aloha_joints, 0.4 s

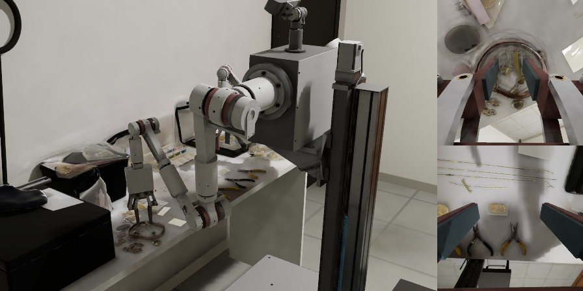R joints 138 -82 -106 -91 23 134 17, 453 -253 100, 1 0 -100, 7 -100 0, 76. L joints -96 -99 108 -124 8 138 21, 355 333 32, -8 1 -100, -58 -82 4, 34. Camera -754 1447 865, 55 -76 -34, -81 -58 0
[-1.680, -1.735, 1.893, -2.168, 0.143, 2.402, 0.370, 0.43, 2.413, -1.438, -1.842, -1.590, 0.408, 2.347, 0.305, 0.98]

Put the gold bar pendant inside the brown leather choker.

[-1.662, -1.732, 1.895, -2.161, 0.145, 2.375, 0.371, 0.35, 2.411, -1.440, -1.848, -1.585, 0.405, 2.350, 0.304, 1.00]
